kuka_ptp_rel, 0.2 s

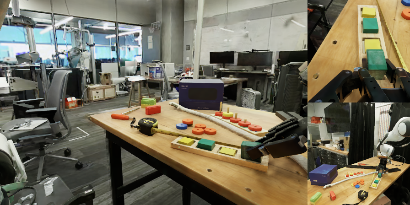R joints -18 32 -17 -104 38 88 22, 468 -140 34, -21 76 -61, 96 28 1, 27. Camera 58 -288 220, 64 74 -21, 75 -66 -1

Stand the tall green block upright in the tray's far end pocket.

PTP_REL {A1 -0.22, A2 0.17, A3 0.19, A4 0.20, A5 0.00, A6 -0.21, A7 -0.01}
GRIP(0.0)
